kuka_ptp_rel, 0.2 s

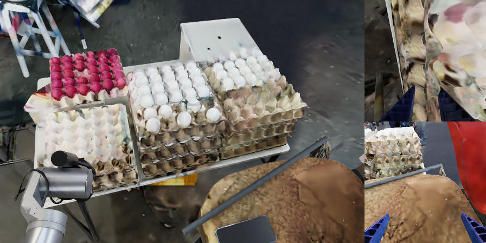R joints 42 -55 -7 -133 -23 2 -65, 334 -318 272, 92 26 -29, 26 -97 -3, 103. L joints -25 54 -7 -63 51 57 -13, 472 521 115, 43 16 -89, 83 32 45, 34. Camera 126 224 953, 60 2 -80, 12 -99 6

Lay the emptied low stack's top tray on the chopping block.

L: PTP_REL {A1 -0.27, A2 -0.12, A3 -0.09, A4 0.43, A5 -0.01, A6 -0.11, A7 0.17}
L: GRIP(0.0)
